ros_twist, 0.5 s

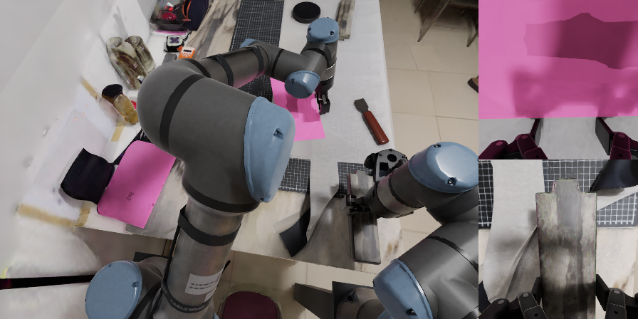R 249 -250 94, -1 0 -100, 0 -100 0, 66. L 646 -163 12, 4 -21 -98, 98 21 0, 70. Camera 77 6 742, 40 11 -91, 14 -99 -6

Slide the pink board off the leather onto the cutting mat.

right_twist: {linear: {x: 0.000, y: 0.000, z: 0.000}, angular: {x: 0.00, y: 0.00, z: 0.00}}
right_gripper: {position: 0.025}
left_twist: {linear: {x: -0.014, y: 0.050, z: 0.000}, angular: {x: -0.02, y: 0.00, z: -0.06}}
left_gripper: {position: 0.070}
